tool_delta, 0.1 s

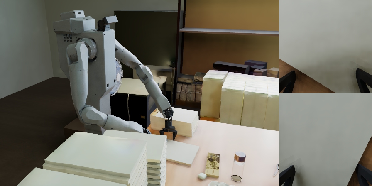R 153 1073 1633, 53 83 18, 6 17 -98, 90. L 236 1076 1835, -4 84 -54, -98 -14 -14, 90. Camera 1098, 0 34 94, 100 0 0

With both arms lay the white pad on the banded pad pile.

R504492504502501500499 L513505503499502501499
